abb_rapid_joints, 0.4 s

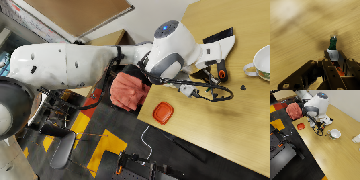R joints -10 42 -19 -106 24 147 -4, 565 -300 73, 3 0 -100, 66 75 2, 21. Camera 239 -514 631, 37 72 -59, 26 -69 -67
MoveAbsJ [-10.2,41.9,-18.6,-105.9,23.6,147.1,-3.9], vmax, fine, tool0;
g_MoveTo 20.9;

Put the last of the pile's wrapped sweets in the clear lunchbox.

MoveAbsJ [-2.1,38.2,-20.1,-108.5,19.8,144.4,1.7], vmax, fine, tool0;
g_MoveTo 0.0;
